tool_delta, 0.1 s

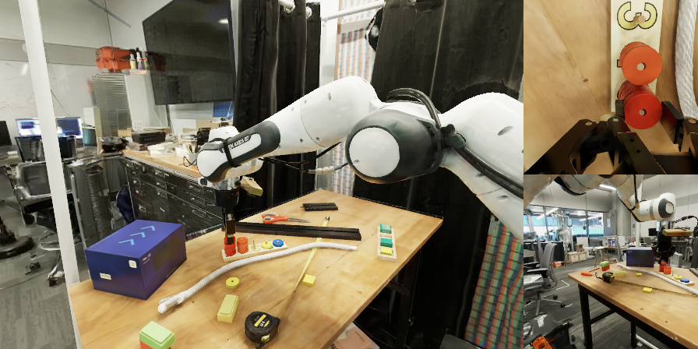R -115 400 749, 1 100 0, 25 -1 -97, 35. Camera 470, -1 25 97, 100 3 0

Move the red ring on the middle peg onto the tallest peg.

R501503504501499500488
